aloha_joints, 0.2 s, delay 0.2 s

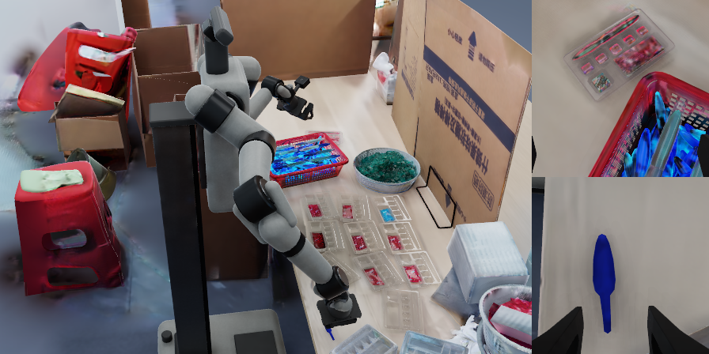R joints 37 102 3 -105 2 -21 -39, 279 -401 45, -1 32 -95, 99 10 2, 36. L joints 24 6 49 -135 21 70 2, 370 501 188, 54 46 -71, 65 -76 -1, 89. Torso joints 709. Base. Camera -71 -1483 1283, 13 82 -56, 99 -15 0
[0.425, 0.100, 0.851, -2.350, 0.359, 1.227, 0.030, 0.99, 0.643, 1.778, 0.045, -1.836, 0.035, -0.361, -0.673, 0.40, 0.709, 0.000, 0.000, 0.000]

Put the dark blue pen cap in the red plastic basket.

[0.425, 0.100, 0.851, -2.350, 0.359, 1.227, 0.030, 0.99, 0.659, 1.757, 0.067, -1.836, -0.013, -0.367, -0.687, 0.40, 0.709, 0.000, 0.000, -0.001]
